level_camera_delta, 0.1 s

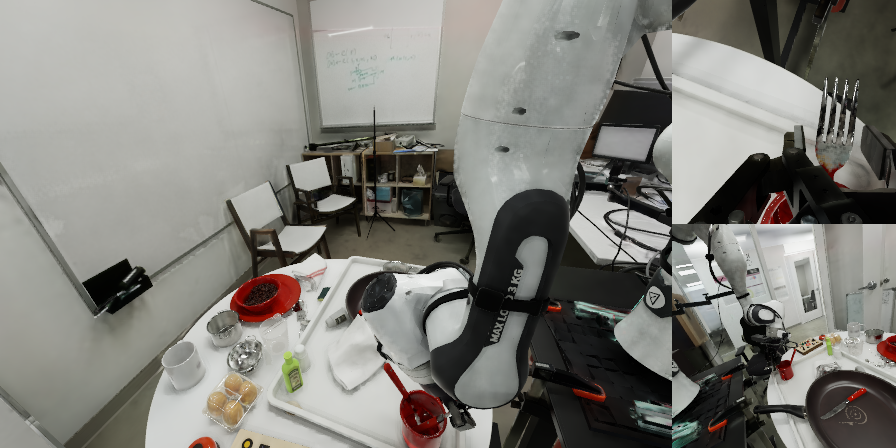R 198 573 307, 47 88 -1, -1 0 -100, 47. Camera 681, -4 45 89, 100 9 0

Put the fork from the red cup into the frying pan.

R500500500500500500460
